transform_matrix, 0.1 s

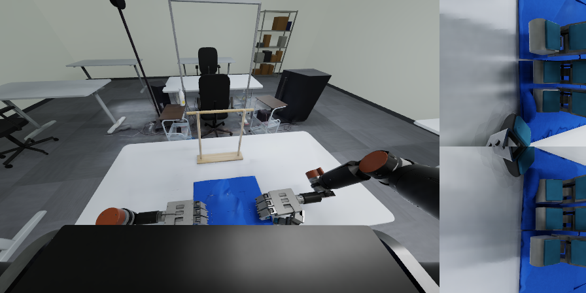R 310 -258 11, 0 6 -100, -44 -90 -5, 10, tips -98 -71 132, -88 -95 124, -63 -110 120, -31 -113 102. L 264 117 11, 1 -5 -100, 61 -79 4, 10, tips -98 72 131, -87 95 122, -61 111 120, -27 109 94. Base. Head 0 43. Camera 122 -2 707, 72 0 -70, 0 -100 0
right matrix: 0.898 -0.440 -0.005 0.310 -0.439 -0.897 0.058 -0.258 -0.030 -0.050 -0.998 0.011; gripper: 0.010; thumb: -0.098 -0.071 0.132; index: -0.088 -0.095 0.124; middle: -0.063 -0.110 0.120; ring: -0.031 -0.113 0.102
left matrix: 0.792 0.610 0.005 0.264 0.610 -0.791 -0.051 0.117 -0.027 0.044 -0.999 0.011; gripper: 0.010; thumb: -0.098 0.072 0.131; index: -0.087 0.095 0.122; middle: -0.061 0.111 0.120; ring: -0.027 0.109 0.094
base: 0.000 0.000 0.000
head: 0.000 0.751

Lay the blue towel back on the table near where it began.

right matrix: 0.898 -0.439 -0.004 0.310 -0.438 -0.897 0.059 -0.258 -0.030 -0.051 -0.998 0.011; gripper: 0.009; index: -0.089 -0.095 0.125; ring: -0.030 -0.112 0.101
left matrix: 0.792 0.611 0.006 0.264 0.610 -0.791 -0.051 0.117 -0.026 0.044 -0.999 0.011; gripper: 0.008; thumb: -0.099 0.072 0.131; index: -0.087 0.096 0.123; ring: -0.027 0.109 0.093
